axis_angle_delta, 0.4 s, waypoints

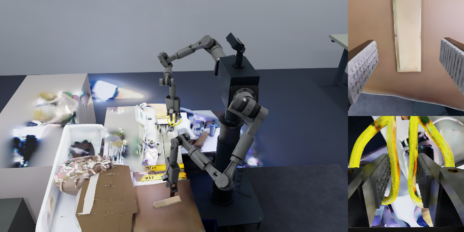R 300 -233 95, -4 -7 -100, 89 -45 0, 25. L 391 427 100, 8 3 -100, 22 -98 -1, 60. Camera 495 1561 1365, -9 -82 -56, -99 11 0

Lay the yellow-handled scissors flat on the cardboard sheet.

right position: -0.1 -15.9 2.0; rotation: -0.14 0.12 -0.98 26.3; gripper: 1.5
left position: 0.0 0.0 0.0; rotation: -0.62 0.64 0.46 0.1; gripper: 6.1
